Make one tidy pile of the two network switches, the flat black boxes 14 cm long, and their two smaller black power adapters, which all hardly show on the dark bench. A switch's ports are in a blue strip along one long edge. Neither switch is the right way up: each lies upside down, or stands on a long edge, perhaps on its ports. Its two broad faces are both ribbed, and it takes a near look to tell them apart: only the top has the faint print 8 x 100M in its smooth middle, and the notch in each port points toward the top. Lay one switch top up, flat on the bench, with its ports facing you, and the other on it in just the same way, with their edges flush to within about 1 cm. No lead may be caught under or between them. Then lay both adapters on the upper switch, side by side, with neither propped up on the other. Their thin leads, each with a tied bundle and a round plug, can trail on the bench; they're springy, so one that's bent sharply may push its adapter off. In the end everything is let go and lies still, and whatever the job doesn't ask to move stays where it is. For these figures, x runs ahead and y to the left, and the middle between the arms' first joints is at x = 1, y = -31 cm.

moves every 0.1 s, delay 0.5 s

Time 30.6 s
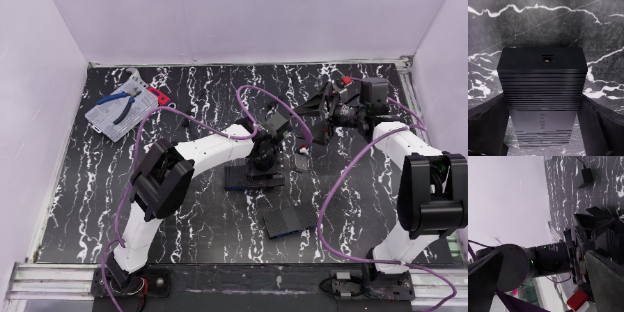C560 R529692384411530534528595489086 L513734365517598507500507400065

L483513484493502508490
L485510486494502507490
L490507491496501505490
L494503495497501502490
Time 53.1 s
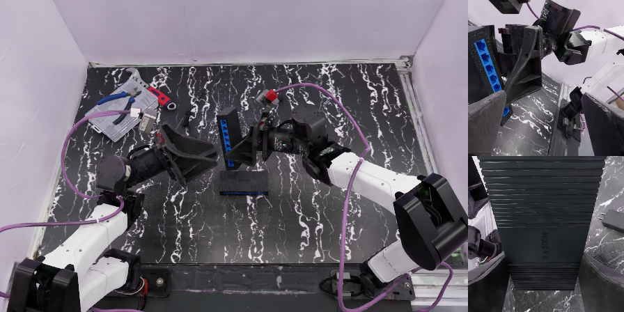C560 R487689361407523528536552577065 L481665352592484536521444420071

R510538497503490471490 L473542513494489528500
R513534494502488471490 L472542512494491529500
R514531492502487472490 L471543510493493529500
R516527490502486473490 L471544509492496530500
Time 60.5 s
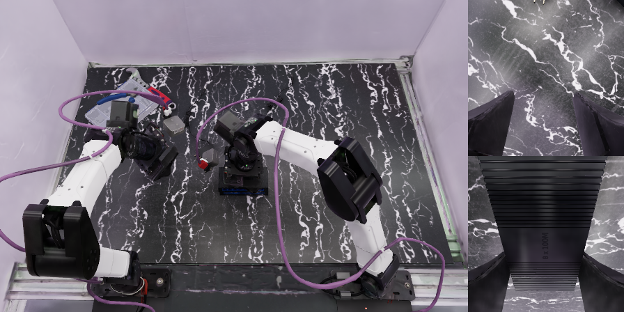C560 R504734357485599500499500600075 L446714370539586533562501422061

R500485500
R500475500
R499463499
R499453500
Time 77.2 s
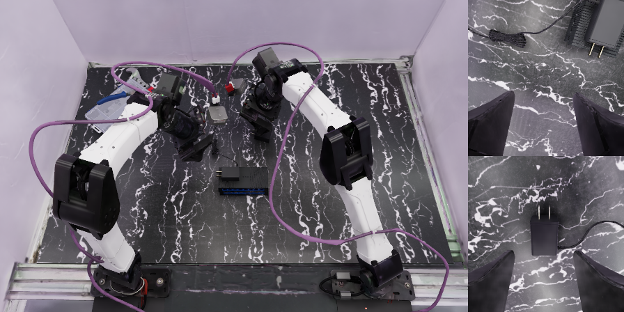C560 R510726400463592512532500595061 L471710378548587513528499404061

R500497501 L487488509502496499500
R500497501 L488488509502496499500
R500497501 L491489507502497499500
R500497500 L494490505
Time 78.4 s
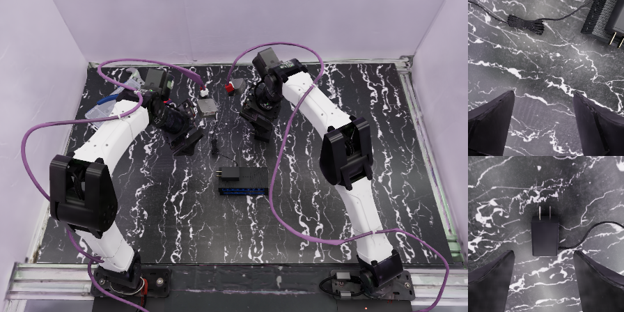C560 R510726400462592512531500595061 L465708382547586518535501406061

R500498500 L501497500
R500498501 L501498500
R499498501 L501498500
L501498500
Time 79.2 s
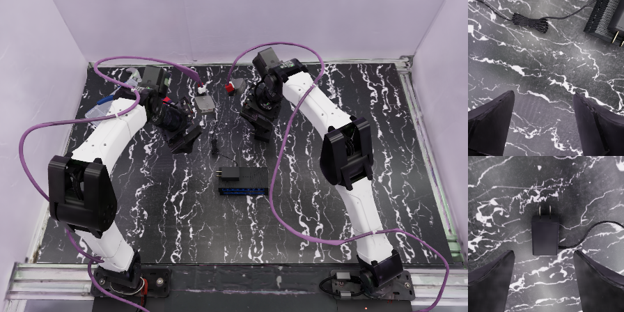C560 R510726400462592512531500595061 L464707383547586519536501407061

hold
hold
R500510501
R499519501
R499522500
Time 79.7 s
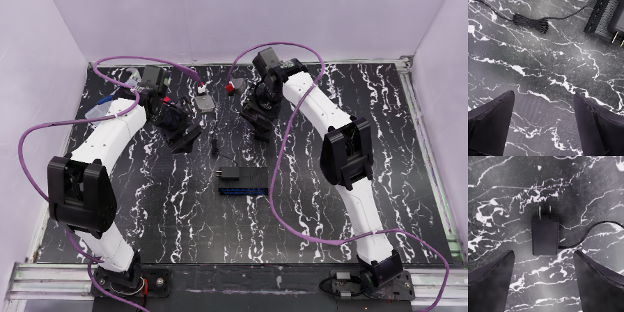C560 R510726400462592512531500595061 L464706383547586519536501407061

R500524499
R500521501
R500519501
R500516500
R500513500
R501513499
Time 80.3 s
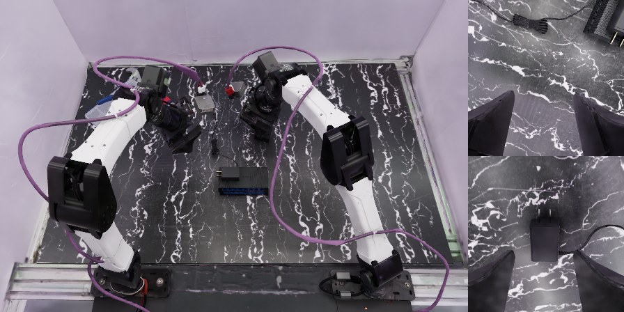C560 R510730400462592512531500595061 L465706383547586519536501407061

R501512499
R501513498
R501513498
R502512497
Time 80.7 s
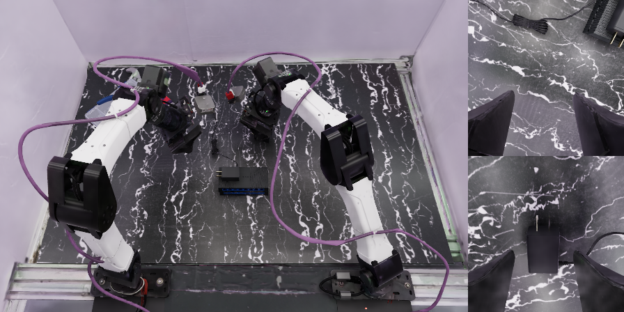C560 R510735401462592513531499595061 L465706383547586519536501407061

R502509497
R502508497
R502507497
R503507496
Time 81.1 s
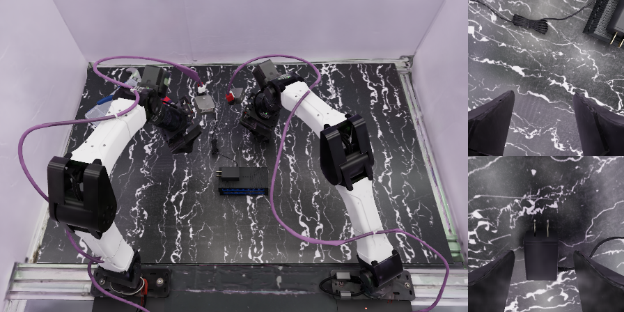C560 R510737401462591514531499595061 L465706383547586519536501407061

R503507496
R502506496498501499460
R501504498498501500460
R501502499499501500460
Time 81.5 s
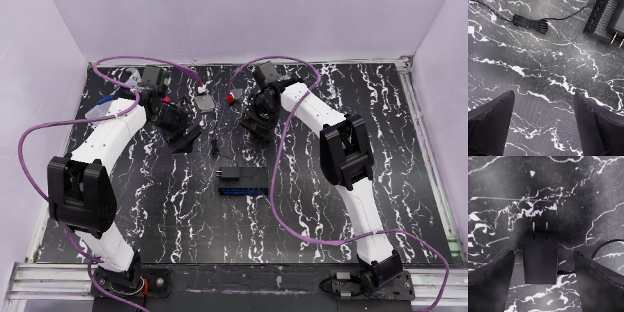C560 R509738402461591514531498595061 L465706383547586519536501407061

R501502499499501500467
R500502498499500500467
R500502498499500500467
R500502499
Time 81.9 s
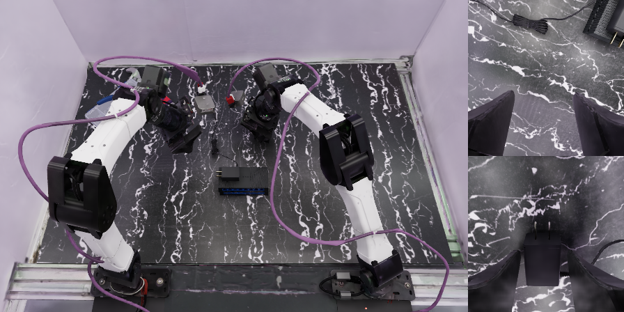C560 R510739401462591513531499595041 L465706383547586519536501407061

R500502499
R500502499
R500502499
R500502499
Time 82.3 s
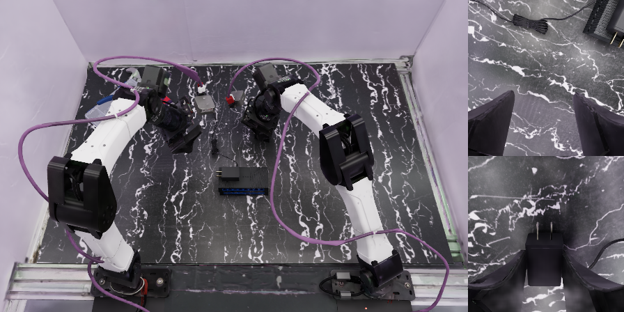C560 R510739401462591513531499595034 L465706383547586519536501407061

R500502499
R500502499
hold
hold
R500502499
R500502499
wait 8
R500487499 L500490500
R500473499 L500480500
R499460493500499500490 L500473500
R498451489501498500490 L500472498
R500453482501497499490 L499480494497500501500
R499454471502494499490 L498490491495500501500
R494453464505491501490 L498497492495500501500
R493456457506489502490 L499502492495500501500
R494466468506491502490 L499502494496500501500
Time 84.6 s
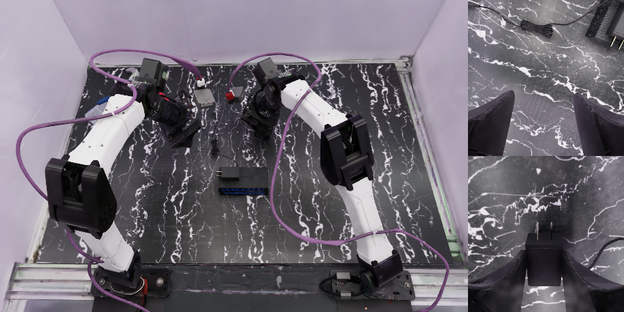C560 R510734400461591512531501595034 L465700385548585522536504407061

R493474472506490502490 L499502496497500501500
R493481473507490502490 L499502497
R494484464506488502490 L500501498
R493481474507490503490
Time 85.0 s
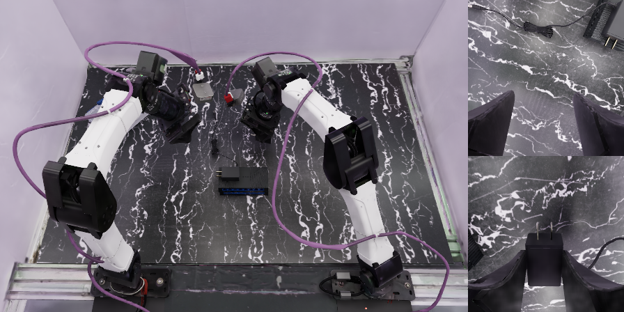C560 R510728390463593506528505596034 L465695384548585522536504407061

R489477477509489504490 L500502500
R490478482509490505490 L500504500
R493483478508490504490 L500504500
R493484480507491503490 L500504501
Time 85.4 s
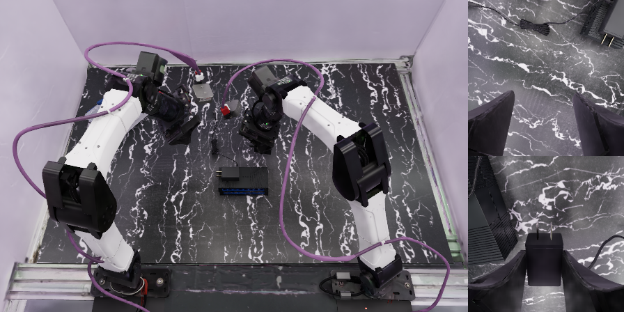C560 R509724377463593502520506598034 L465696383548585521536503407061

R492484485508492504490 L500503500
R493487491507493504490
R495490494507494504490
R495491496507495503490
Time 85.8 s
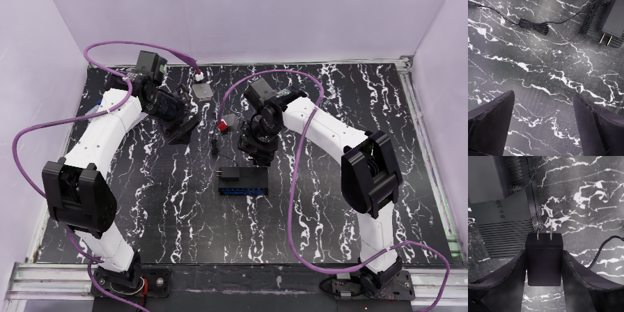C560 R507722367463593499512506599034 L465695383548586520536502407061

R495492496507495503490
R494490497507495503490
R494490498507495504490
R495490499507496504490
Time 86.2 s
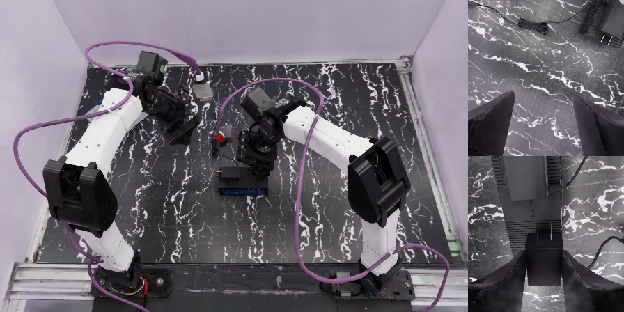C560 R506721360462593497507506600034 L465696383547586520536501407061

R496489501507496503490
R496488503507496503490
R495487505507497503490
R496487505507497503490
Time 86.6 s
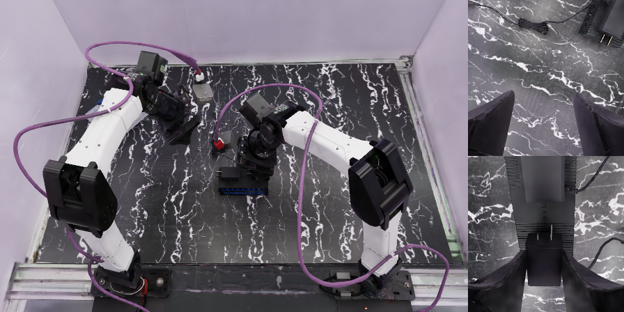C560 R506723357462593496504506600034 L465696383547586520536501407061

R496487506507497503490
R496487505507497503490
R497489505506498503490
R498492504505498502490
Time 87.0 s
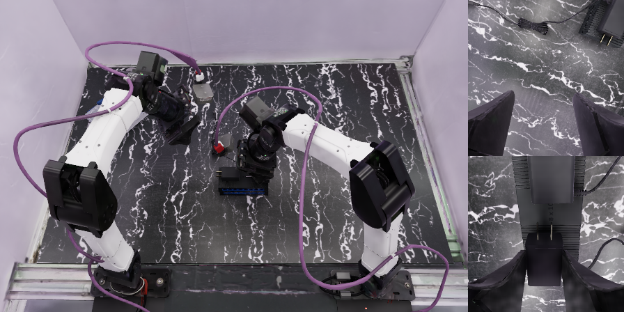C560 R506723355462593496503506600034 L465696383547586520536501407061

R500498503
R502503502
R502505501
R502504501
R501503501
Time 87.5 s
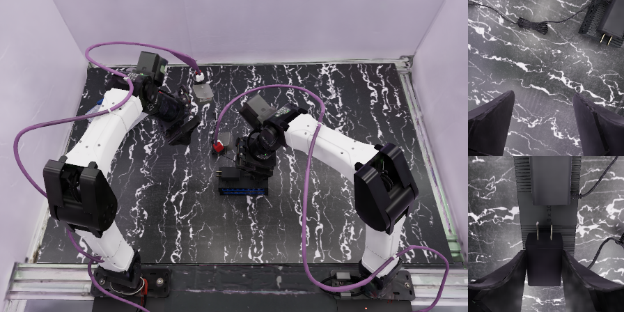C560 R505720356459591499501502600034 L465696383547586519536501407061

R501502500
R500502500
R500502500
R500502500
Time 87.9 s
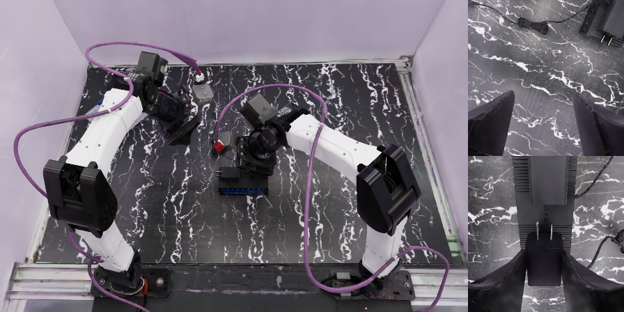C560 R505719357459591500500499600034 L464696383547586520536501407061

hold
R500502500
hold
R500502500
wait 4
R499506500
R499509499
R499508499
R499509499
R498509500
R498510500
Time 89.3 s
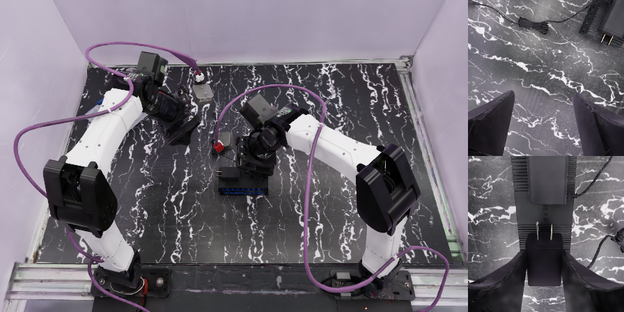C560 R505720357459591500500500600034 L464696383547586520536502407061

R498509499
R498508499
R498508500
R498507500
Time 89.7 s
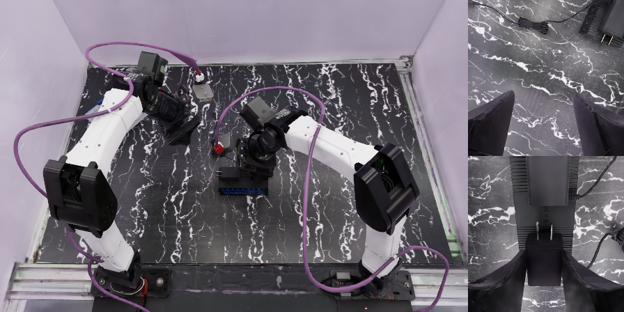C560 R505722357460592500500500600034 L464696383547586520536502407061

R499506499
R499504499
R499502499
R499502499
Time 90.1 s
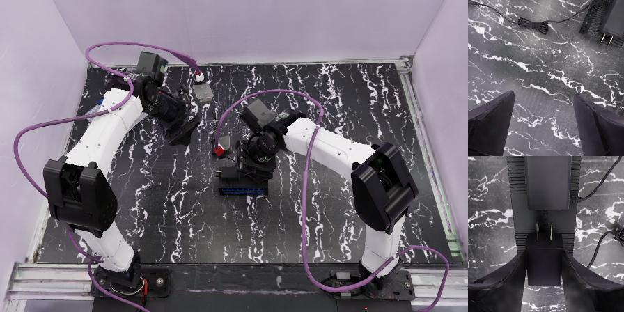C560 R505724357460592500500500600034 L464696383547586520536502407061

R500502499
R500502498
R500502498
R500502498
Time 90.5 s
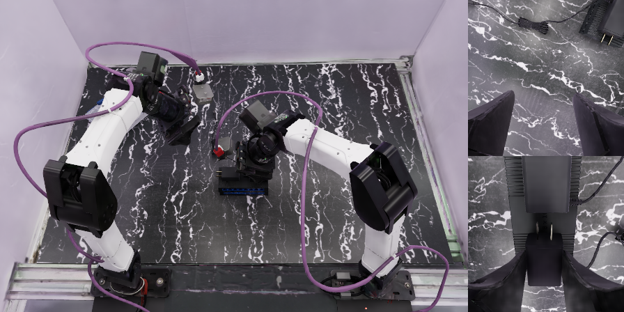C560 R505726357460591500500500600034 L464696383547586520536502407061

R500502498499500500528
R500502499499500500528
R500502499499500500527
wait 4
R500488500
R499478500
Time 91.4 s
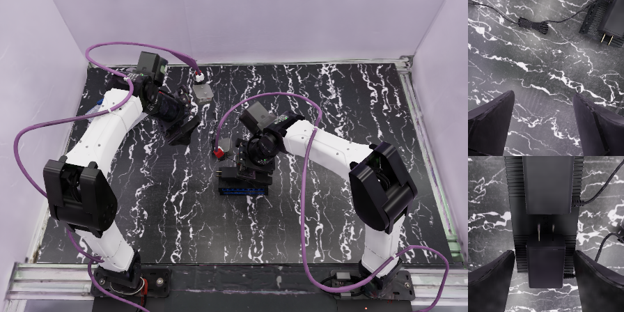C560 R505726357460591500500500600061 L464696383547586520536502407061

R499465500
R500456500
R506458500499501499525
R512462500498503499525
R525473508498507498517
R535480516498510498500
R536485518498511499500
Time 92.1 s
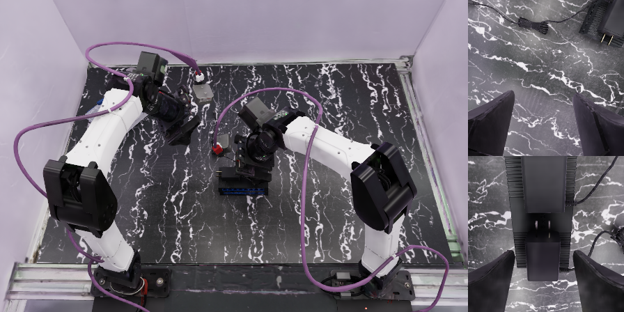C560 R503722358459591501500499600061 L464696383547586520536502407061

R534485520500511500500
R527485517501509501500
R523484515501508501500
R521483514502507501500
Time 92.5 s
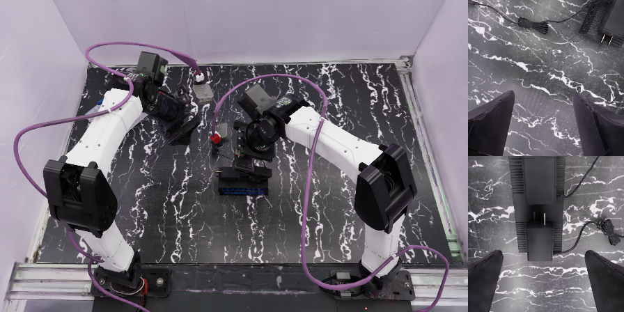C560 R505713360459591501502499600086 L464696383547586520536502407061

R516484511502505501500
R513485509502504501500
R513486507501504501500
R513487508501504501500
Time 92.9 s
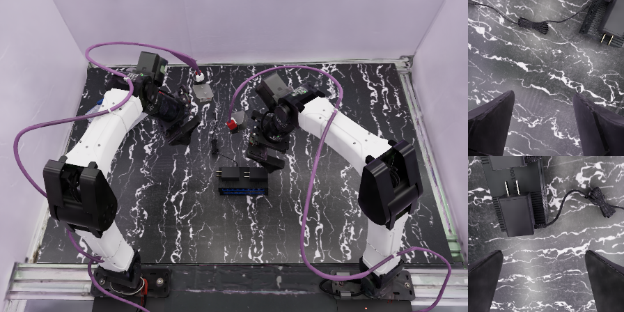C560 R514713366461592504513501599086 L464696383547586520536502407061

R514487508501504501500
R513488508501504501500
R512488507501504501500
R511489506501503501500
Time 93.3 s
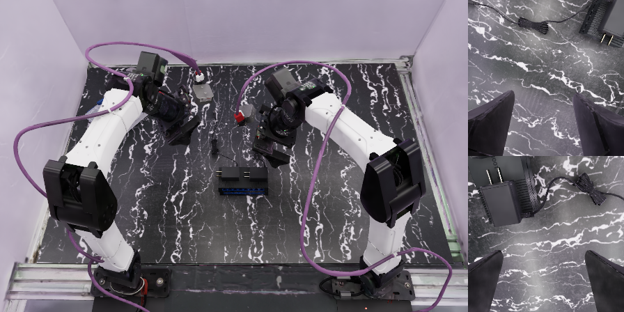C560 R518712369461592506517501598086 L464696383547586520536502407061

R508490504
R506490503
R505490502
R505490502
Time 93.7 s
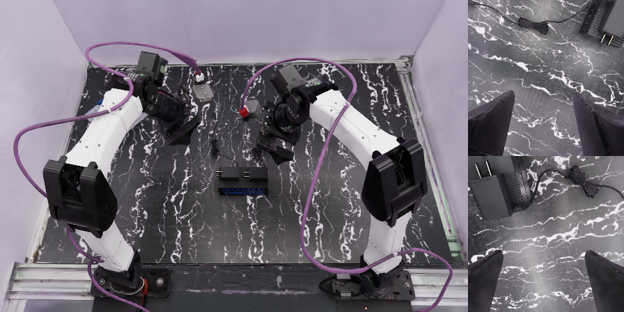C560 R520711371461592507521501598086 L464696383547586520536502407061

R505490501
R505490501
R504491501
R503493500
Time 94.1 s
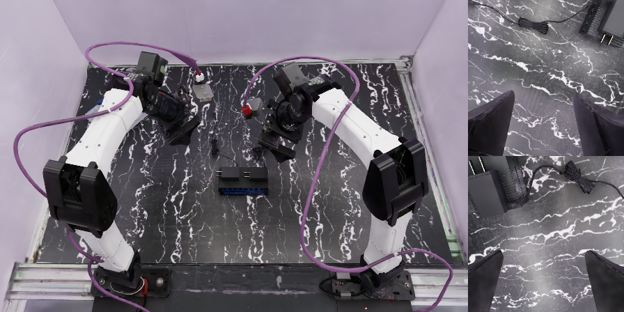C560 R521711372461592508522501598086 L464696383547586520536502407061

R501495499
R500496499
R499496499
R499496500
R499496500
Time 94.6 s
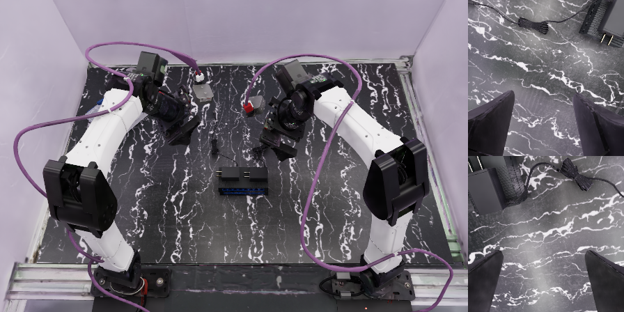C560 R523710373462592509523501597086 L464696383547586520536502407061

R499497500
R499497500
R500499501
hold
hold
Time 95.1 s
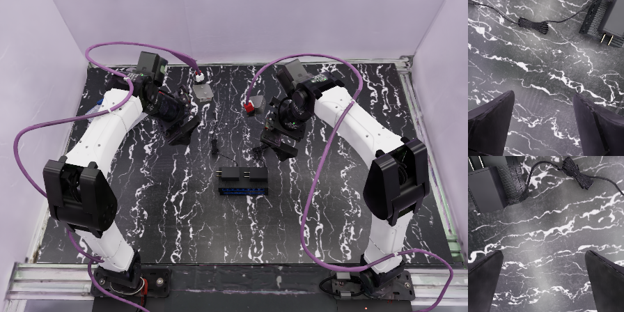C560 R523710372461592508524501597086 L464696383547586520536502407061

hold
hold
hold
hold
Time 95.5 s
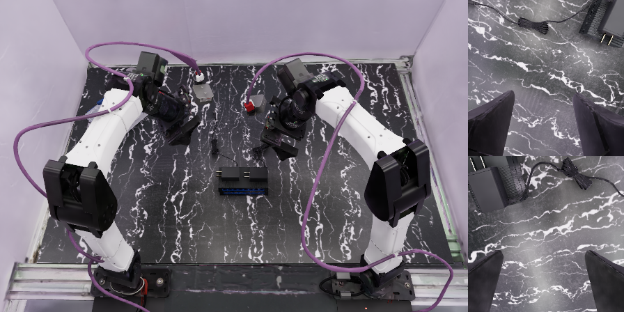C560 R523709372461592509523500597086 L464696383547586520536502407061

hold
hold
hold
hold
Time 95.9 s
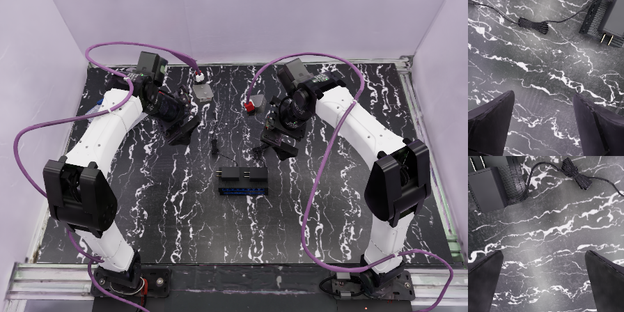C560 R523709372461592509523500597086 L464696383547586520536502407061

hold
hold
hold
hold
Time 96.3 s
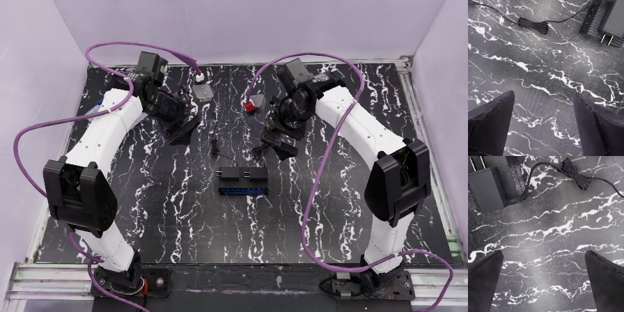C560 R523708372461592509523500597086 L464696383547586520536502407061

done
